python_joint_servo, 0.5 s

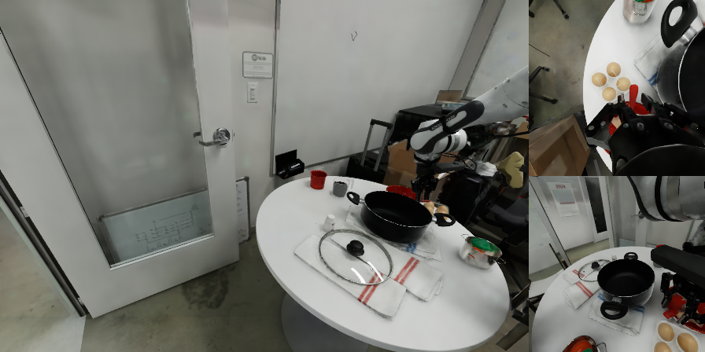R joints -21 69 -12 -71 11 122 -14, 562 -321 86, -28 11 -95, 34 94 1, 40. Camera 344 731 605, 71 -53 -47, -59 -81 3
arm.servo_j([-0.358, 1.208, -0.202, -1.236, 0.188, 2.133, -0.237])
arm.gripper.move(0.040)

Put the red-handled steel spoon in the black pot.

arm.servo_j([-0.346, 1.189, -0.202, -1.292, 0.179, 2.188, -0.261])
